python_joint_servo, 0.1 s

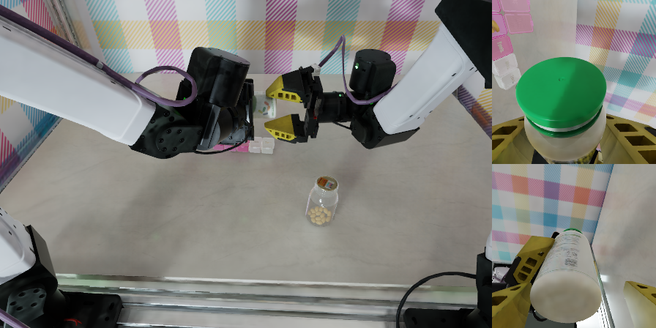R joints 20 119 52 66 -75 80, 337 -13 155, -8 100 -1, 17 0 -99, 77. L joints -50 89 42 21 -31 -112, 337 35 163, 89 -26 -38, 40 3 92, 49. Camera -150 5 479, 72 5 -69, 5 -100 -1
right.servo_j([0.350, 2.082, 0.904, 1.160, -1.314, 1.393])
right.gripper.move(0.077)
left.servo_j([-0.880, 1.551, 0.735, 0.368, -0.549, -1.957])
left.gripper.move(0.049)

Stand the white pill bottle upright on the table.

right.servo_j([0.239, 2.035, 0.866, 1.122, -1.393, 1.278])
right.gripper.move(0.078)
left.servo_j([-0.874, 1.569, 0.753, 0.369, -0.535, -1.909])
left.gripper.move(0.043)
